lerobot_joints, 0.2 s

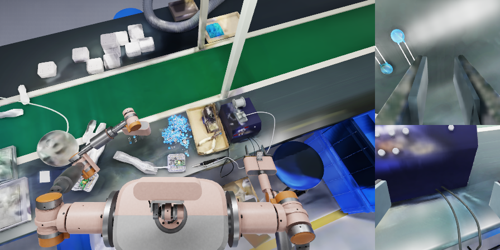R joints 61 -73 -80 -120 20 23 -1, 372 -408 99, 94 2 -35, 2 -100 0, 78. L joints -123 -80 145 -101 -34 110 -60, 453 219 55, 0 0 -100, -3 -100 0, 20. Camera -49 -40 1269, 43 -1 -90, 0 -100 1
{"right_j1.pos": 60.6, "right_j2.pos": -73.2, "right_j3.pos": -80.4, "right_j4.pos": -120.3, "right_j5.pos": 20.1, "right_j6.pos": 22.9, "right_j7.pos": -0.9, "right_grip.pos": 100, "left_j1.pos": -123.3, "left_j2.pos": -80.3, "left_j3.pos": 144.9, "left_j4.pos": -100.6, "left_j5.pos": -34.2, "left_j6.pos": 110.1, "left_j7.pos": -59.6, "left_grip.pos": 25}

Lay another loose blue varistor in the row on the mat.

{"right_j1.pos": 60.6, "right_j2.pos": -73.2, "right_j3.pos": -80.4, "right_j4.pos": -120.3, "right_j5.pos": 20.1, "right_j6.pos": 22.9, "right_j7.pos": -0.9, "right_grip.pos": 100, "left_j1.pos": -124.4, "left_j2.pos": -84.5, "left_j3.pos": 149.4, "left_j4.pos": -99.4, "left_j5.pos": -34.0, "left_j6.pos": 110.3, "left_j7.pos": -48.9, "left_grip.pos": 33}
